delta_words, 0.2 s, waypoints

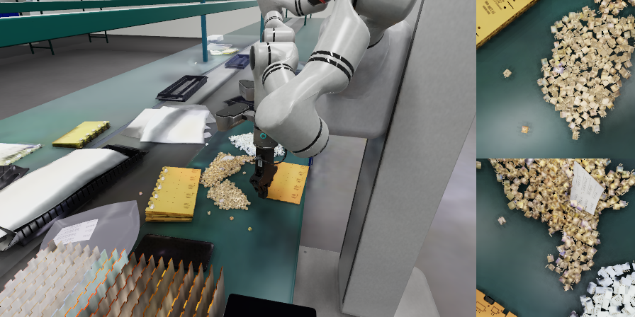R 107 431 907, 0 100 0, -28 0 96, 16. L 62 428 607, 0 100 -1, 59 0 81, 4. Camera 479, 0 48 88, 100 0 0

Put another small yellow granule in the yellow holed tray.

R right 2 down 2 away 66 cw 14 open 1 L right 9 up 1 away 44 tipaway 1 cw 17 close 4
